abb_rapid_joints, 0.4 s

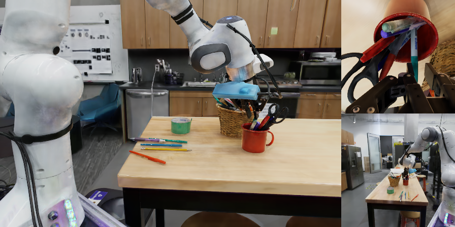R joints -1 11 -21 -129 41 166 -54, 584 -258 114, 45 -10 -89, 9 99 -7, 20. Camera -199 -513 337, 76 60 -27, 62 -79 -1
MoveAbsJ [-1.0,11.0,-20.6,-129.3,40.6,166.2,-53.6], vmax, fine, tool0;
g_MoveTo 20.2;

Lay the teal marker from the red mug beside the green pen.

MoveAbsJ [-2.7,14.0,-18.6,-127.1,44.6,166.6,-56.8], vmax, fine, tool0;
g_MoveTo 20.0;
